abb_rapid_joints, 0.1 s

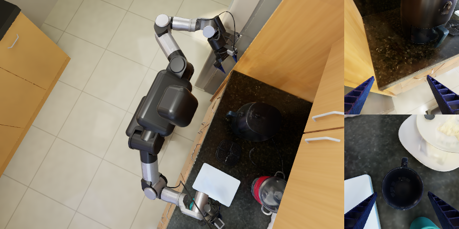R joints -33 -50 -5 -96 -34 87 -61, 510 -453 79, 59 -21 -78, -34 -94 0, 102. L joints 65 50 70 -130 125 52 137, 247 421 200, 77 -29 -57, -38 -93 -3, 103. Camera 129 -209 1353, -8 17 -98, 91 41 0
T_ROB_R: MoveAbsJ [-32.9,-50.1,-4.9,-95.8,-34.4,86.8,-61.5], vmax, fine, tool0;
T_ROB_R: g_MoveTo 102.0;
T_ROB_L: MoveAbsJ [65.0,49.7,70.1,-130.0,125.1,51.9,136.5], vmax, fine, tool0;
T_ROB_L: g_MoveTo 103.4;

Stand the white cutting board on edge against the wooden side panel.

T_ROB_R: MoveAbsJ [-33.9,-52.4,-7.0,-100.4,-36.7,92.3,-60.3], vmax, fine, tool0;
T_ROB_R: g_MoveTo 103.1;
